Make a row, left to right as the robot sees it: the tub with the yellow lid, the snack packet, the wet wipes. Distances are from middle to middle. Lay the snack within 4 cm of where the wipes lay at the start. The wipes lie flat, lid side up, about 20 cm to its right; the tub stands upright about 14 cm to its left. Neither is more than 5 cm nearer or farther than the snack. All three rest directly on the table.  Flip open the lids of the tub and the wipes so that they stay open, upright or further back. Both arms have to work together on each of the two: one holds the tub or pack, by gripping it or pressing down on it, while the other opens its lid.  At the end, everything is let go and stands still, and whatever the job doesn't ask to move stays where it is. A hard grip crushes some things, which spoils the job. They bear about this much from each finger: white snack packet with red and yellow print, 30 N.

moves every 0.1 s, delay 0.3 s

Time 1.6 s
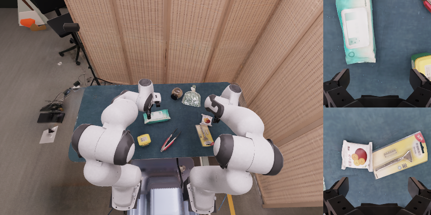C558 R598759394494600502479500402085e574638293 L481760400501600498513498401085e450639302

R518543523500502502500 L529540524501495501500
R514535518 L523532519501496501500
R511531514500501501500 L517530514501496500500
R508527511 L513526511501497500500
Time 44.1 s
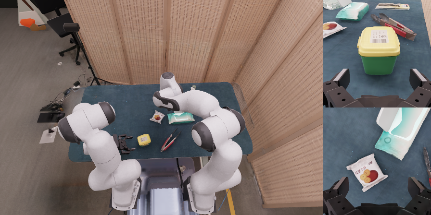C558 R511762416500600500553500415085e557647319 L454793357587542526530499404085e426650329

hold
L512506504500498500500
L525514507500496500500
L527515507500496500500
L532520506
L532524506
L528524506
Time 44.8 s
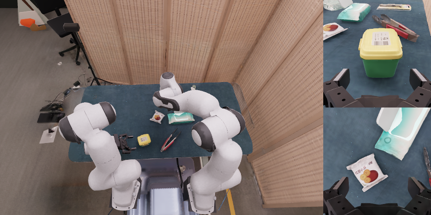C558 R511762416500600500553500415085e557647319 L456793358586542528531500405085e427650330

L523524505
L515521504
L509518505
L504515505499499502460
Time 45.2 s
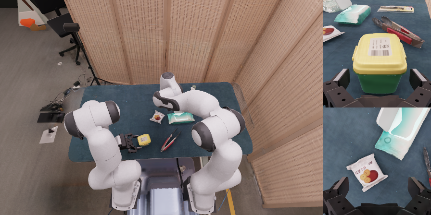C558 R511762416500600500553500415085e557647319 L467796360587540529532500405085e430653334

L502514505499499502460
L501513504499499502460
L501513504499499502460
L501512503499499502460
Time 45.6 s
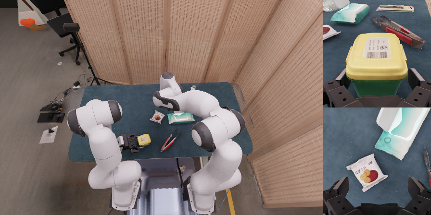C558 R511762416500600500553500415085e557647319 L469798361587540529532500405077e431654336

L501512503499499502460
L501512503499499502460
L500512502
L499512501
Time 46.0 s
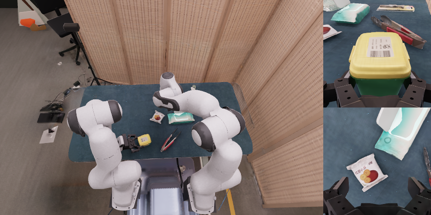C558 R511762416500600500553500415085e557647319 L469798361587540529532500405064e431654337

L498512500
L497512500
L497508500
L497504500
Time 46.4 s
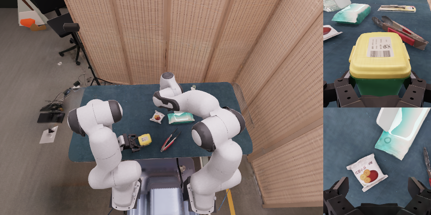C558 R511762416500600500553500415085e557647319 L469798362587540530532500405064e431654336

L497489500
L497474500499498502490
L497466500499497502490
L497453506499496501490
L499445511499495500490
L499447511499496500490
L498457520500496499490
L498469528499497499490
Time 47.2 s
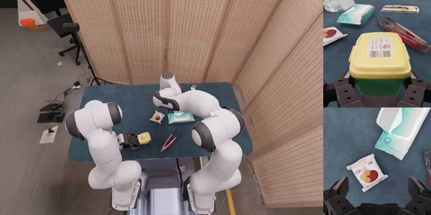C558 R511762416500600500553500415085e557647319 L468792365585543532535500406064e433649328

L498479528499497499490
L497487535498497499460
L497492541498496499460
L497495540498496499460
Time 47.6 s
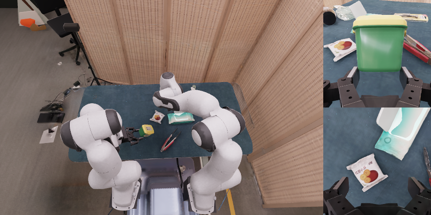C558 R511762416500600500553500415085e557647319 L466783372583542536539502408053e435643318

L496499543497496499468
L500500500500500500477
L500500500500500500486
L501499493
